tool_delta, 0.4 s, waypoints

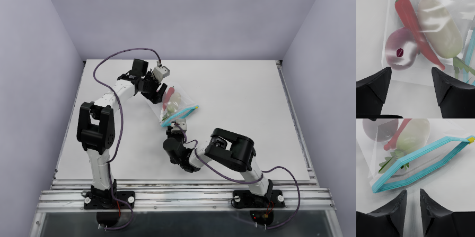R -14 920 486, -5 15 99, 100 6 4, 22. L -103 863 630, 47 76 44, 70 -1 -72, 65. Camera 967, 0 86 50, 100 0 0

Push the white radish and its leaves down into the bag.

R507528490516490536489 L504496510501502501500
